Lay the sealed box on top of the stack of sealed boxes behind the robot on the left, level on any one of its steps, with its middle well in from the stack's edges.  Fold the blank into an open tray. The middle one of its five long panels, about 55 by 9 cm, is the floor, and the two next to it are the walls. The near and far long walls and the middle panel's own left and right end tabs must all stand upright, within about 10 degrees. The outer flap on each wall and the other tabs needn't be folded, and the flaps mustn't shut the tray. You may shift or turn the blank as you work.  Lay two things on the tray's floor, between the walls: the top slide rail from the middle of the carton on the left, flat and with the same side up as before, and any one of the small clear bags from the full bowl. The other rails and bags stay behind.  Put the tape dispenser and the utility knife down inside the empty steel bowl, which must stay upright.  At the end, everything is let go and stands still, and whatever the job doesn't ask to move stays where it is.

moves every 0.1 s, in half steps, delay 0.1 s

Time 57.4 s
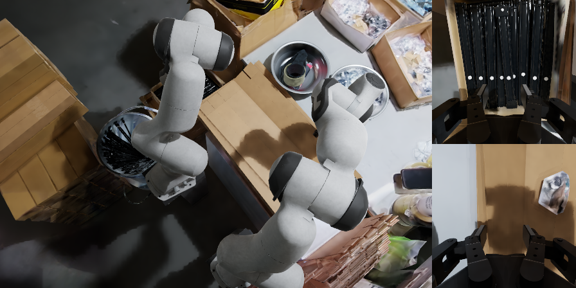C575 R607791344480597483428474436051e559669270 L458838420500600500561500421046e487683369

L517618505500488500500
L515620507500490498500
L509612508502494498500
L503582507
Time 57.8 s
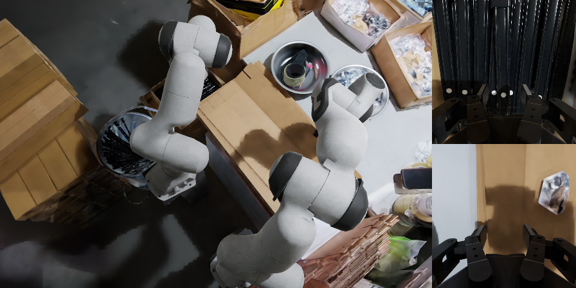C575 R607791344480597483428474436051e559669270 L461861420500600499567499426046e486700380

L501558506
L501530506
L503522505
L500512500500500500460
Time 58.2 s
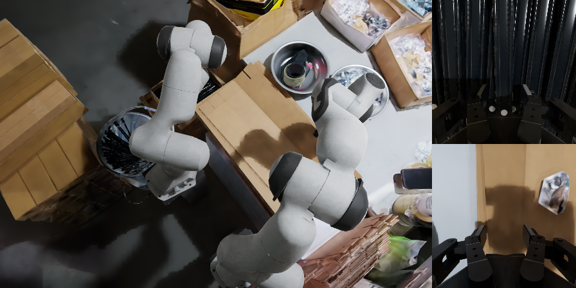C575 R607791344480597483428474436051e559669270 L462872420500600500568500426046e482710385

L500506502500500500460
L499500504500500500460
L500500502500500500467
L500500500500500500475
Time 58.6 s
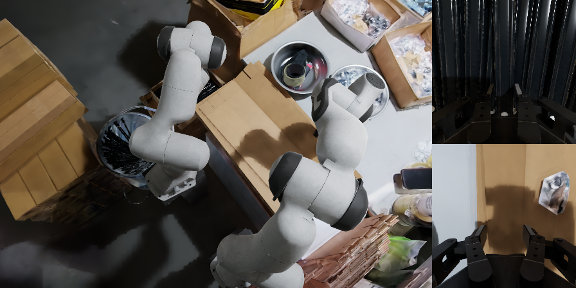C575 R607791344480597483428474436051e559669270 L461873420500600500568500426025e482711386

L500500500500500500475
L500500500500500500475
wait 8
L500470500
L500438500
L502390498
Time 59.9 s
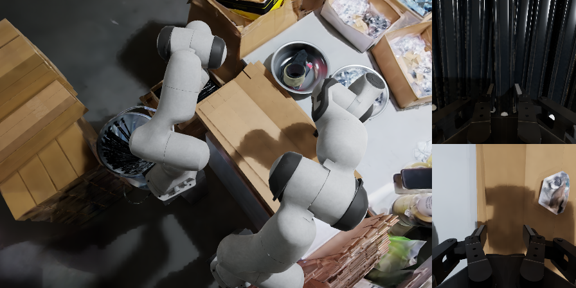C575 R607791344480597483428474436051e559669270 L461870421500600500568500426025e483708384

L503368496
L503360494498502500490
L501362494498504500490
L506366491498520500490
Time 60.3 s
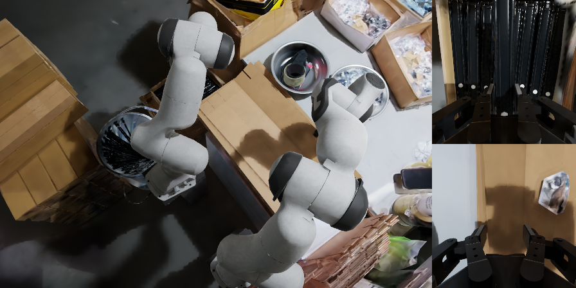C575 R607791344480597483428474436051e559669270 L462844421500600500567500425025e488686372

L510366488500536500490
L521366483500552500490
L526368480498566500490
L549386462498570502490
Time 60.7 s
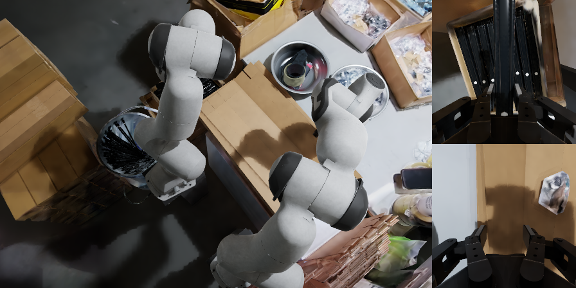C575 R607791344480597483428474436051e559669270 L465817419500600501539501408025e485666351

L566404447500570500490
L590448425500558500490
L598476418500544500490
L598494418500540502490
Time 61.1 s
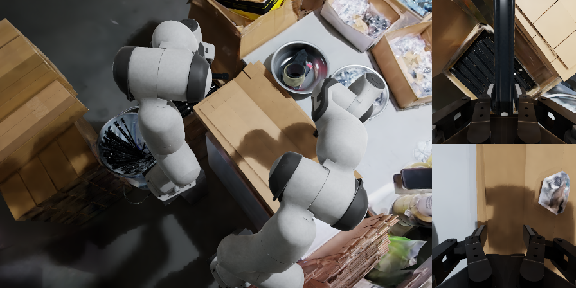C575 R607791344480597483428474436051e559669270 L481800408500600500493500400025e472654330

L606494419500538500490
L604494419500538500490
L602494418500538500490
L606494417500538500490
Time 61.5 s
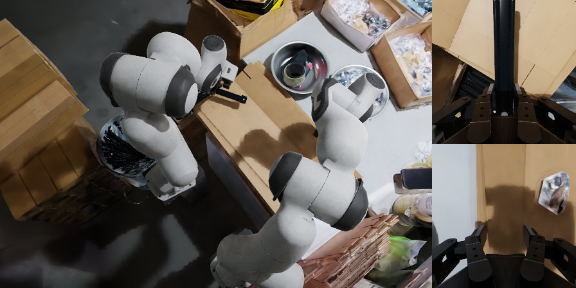C575 R607791344480597483428474436051e559669270 L502800390499600500463500407025e466652323

L606494419500538500490
L604496419500538500490
L604496419500536500490
L604504419498534500490
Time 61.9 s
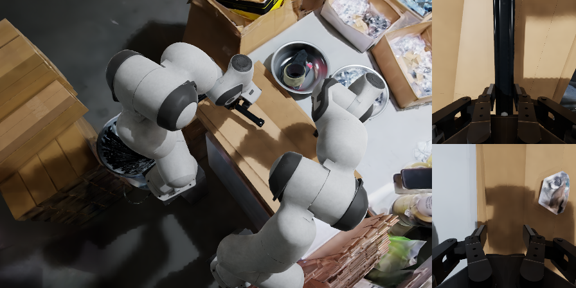C575 R607791344480597483428474436051e559669270 L524799373499600501438500422025e469651320

L603514421498532500490
L585546442500518500490
L564570459500506498490
L531562483
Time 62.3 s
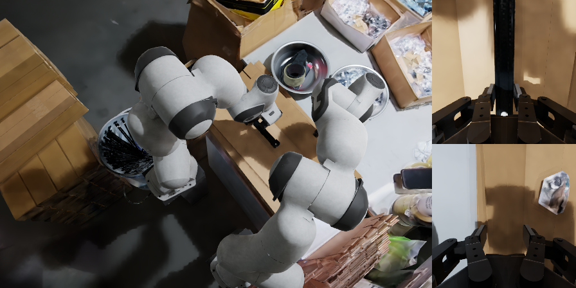C575 R607791344480597483428474436051e559669270 L543804358499600500425500434025e481653319

L520536491
L510512500
L504514503
L502512502500500500517
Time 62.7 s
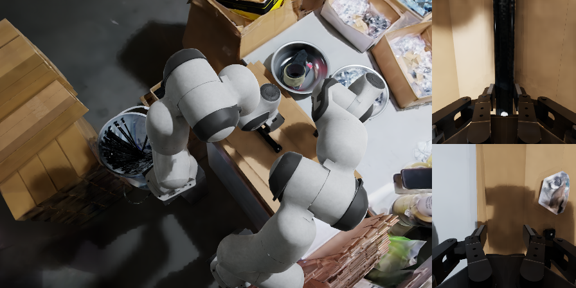C575 R607791344480597483428474436051e559669270 L546812356500600500424500435025e494656320

L504504501500500500517
L502498502500500500517
L500498500500500500511
hold
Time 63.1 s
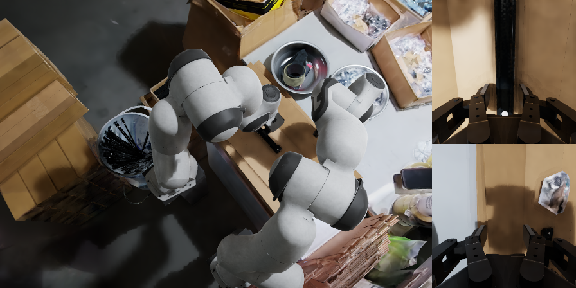C575 R607791344480597483428474436051e559669270 L547813356500600501424500435041e496657320

hold
hold
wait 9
L502482502498488500500
L502464502498474500500
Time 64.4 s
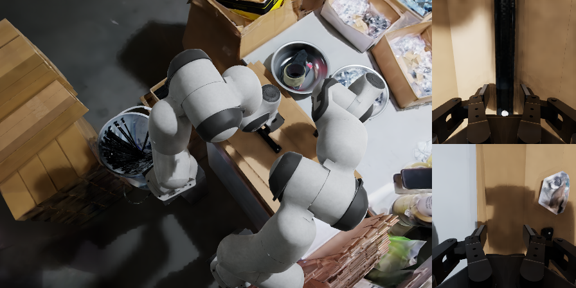C575 R607791344480597483428474436051e559669270 L547813356500600500426500433042e495657320

L506468509498440498486
L508490514501408496486
L511508516503398496479
L516506513503398494488
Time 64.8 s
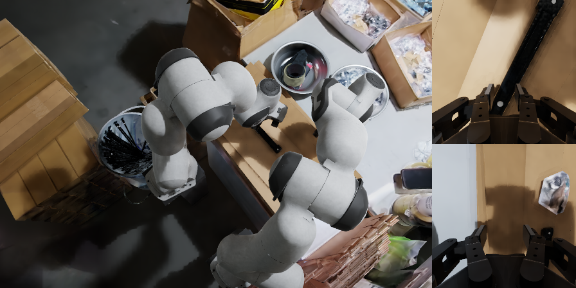C575 R607791344480597483428474436051e559669270 L547808358502600500469501405029e490655319

L516500515501398494479
L511502518499398494487
L511502516501414496483
L512502512500430498490
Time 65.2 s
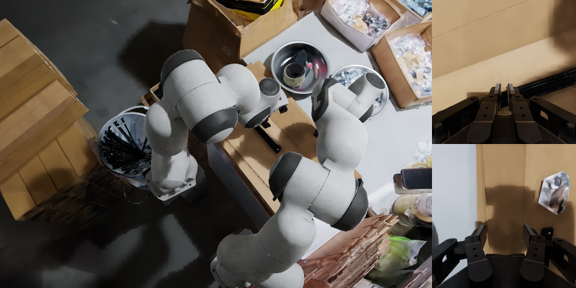C575 R607791344480597483428474436051e559669270 L550808362505600503544500410009e493656319

L511512506500460498493
L507524507500486500500
L505530505
L505528505
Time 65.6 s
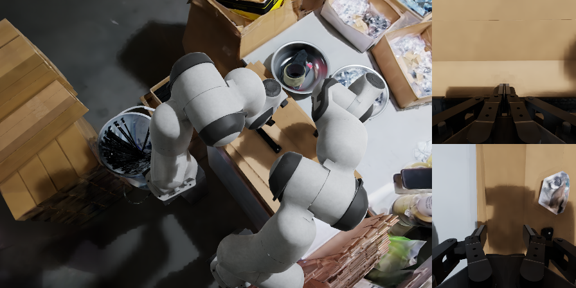C575 R607791344480597483428474436051e559669270 L551811363505600504565500424001e498658318

L504516501
L496512501
L496508499
L494510499
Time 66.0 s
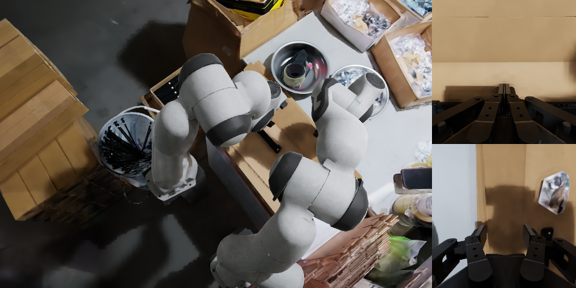C575 R607791344480597483428474436051e559669270 L551814363505600504565500424001e502659318

L494510499
L492512497
L492512497
L492512497
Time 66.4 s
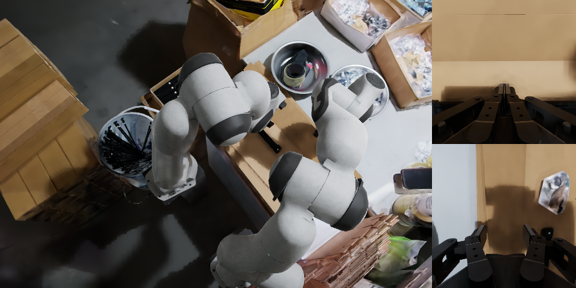C575 R607791344480597483428474436051e560670270 L551814362506600504565499424001e502660319

L492512497
L492512497
L492512497
L492512497
L492512497
L492512497
R504518503500500500495 L492512497
R507536505500500500495 L492514497
R507562507502500500492 L490514496
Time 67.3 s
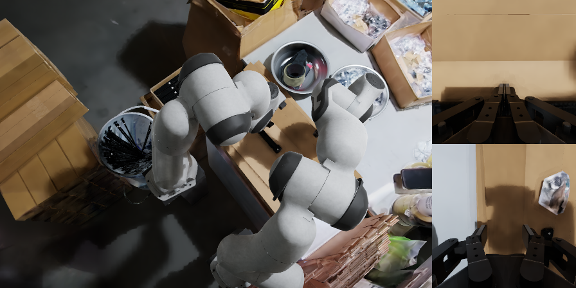C575 R607792344480596483428474436047e560670271 L551814362506600504565499424001e502660319

R505572509 L490514496
R499558504 L490514496
R496544499 L490514496
R491518494 L490514496
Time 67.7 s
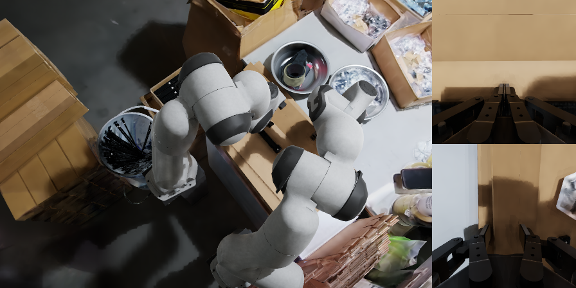C575 R607805344480597483428474436041e562675275 L551814362506600504565499424001e502660319

R489504492 L490514496
R491488494502500498490 L490514496
R492482497503500496490 L490514496
R493484495505500493486 L490514496
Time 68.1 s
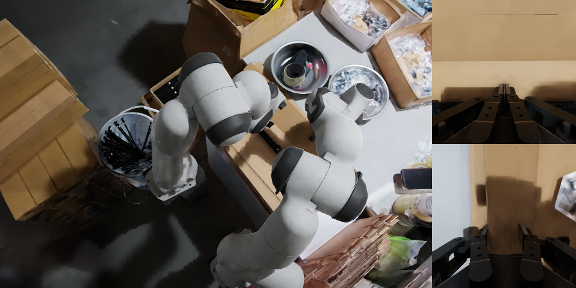C575 R606805343481597484427475436034e562674274 L551814362506600504565499424001e502660319

R491490492508500491493 L490514496
R490490490511500486490 L490514496
R488490488511500486494 L490514496
R486492485513500484490 L490514496
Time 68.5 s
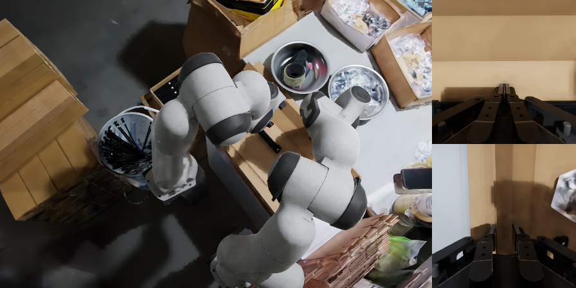C575 R604802342488599490426484435020e558669269 L551814362506600504565499424001e502660319

R488496486513500486494 L490514496
R492498488511500486500 L490514496
R495500493510500488500 L490514496
R498500498505500493488 L490514496
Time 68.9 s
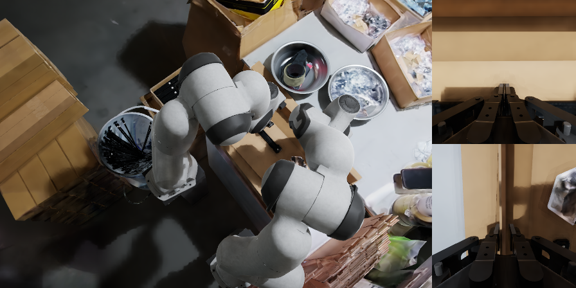C575 R602800340497600498425497434012e554664264 L551814362506600504565499424001e502660319

R501502496502500498488 L490514496
R502500500500500500491 L490514496
L490514496
L490514496
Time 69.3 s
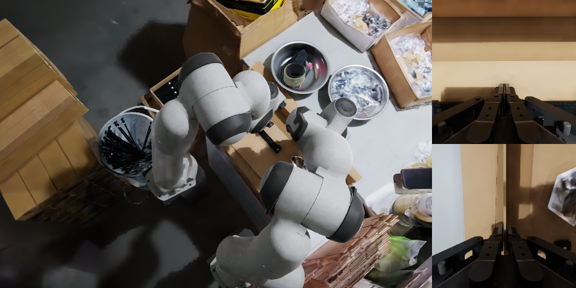C575 R602800340499600500425500434004e554663263 L551814362506600504565499424001e502660319

L490514496
L490514496
L490514496
L490514496
L490514496
R496492497 L490514496
R491482492 L490514496
